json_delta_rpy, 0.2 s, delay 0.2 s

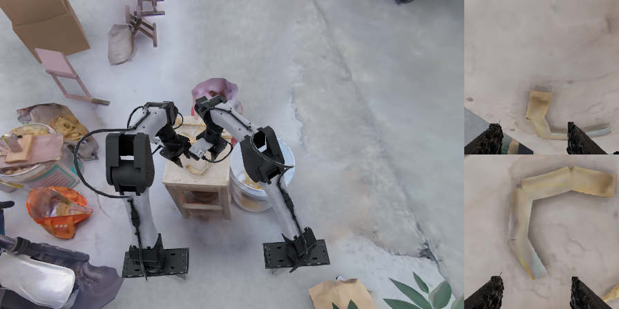R 370 51 45, -19 21 -96, 64 77 5, 47. L 351 147 48, -19 -24 -95, 80 -61 -1, 44. Camera -126 -10 874, 51 -3 -86, -6 -100 0

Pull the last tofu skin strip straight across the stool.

{"right": {"position": {"x": -1.4, "y": -0.1, "z": -14.2}, "rotation": {"roll": -0.1, "pitch": 0.1, "yaw": 0.2}}, "left": {"position": {"x": -1.9, "y": -0.7, "z": -14.3}}}
